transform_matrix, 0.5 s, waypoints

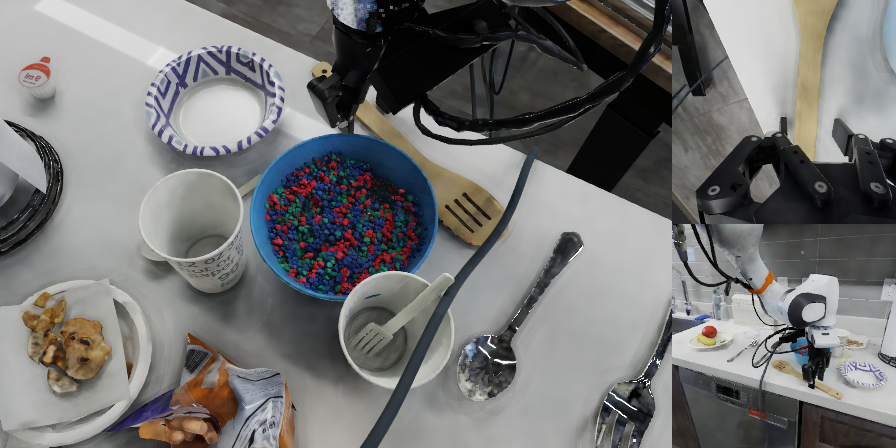R 555 -171 10, 1 -1 -100, 100 -6 1, 53. Camera 853 121 559, -30 -34 -89, -75 66 -1
matrix: 0.060 0.998 0.007 0.555 0.998 -0.060 -0.009 -0.171 -0.008 0.008 -1.000 0.010; gripper: 0.053

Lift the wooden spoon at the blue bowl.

matrix: 0.052 0.999 0.000 0.555 0.999 -0.052 -0.004 -0.171 -0.004 0.000 -1.000 0.012; gripper: 0.000
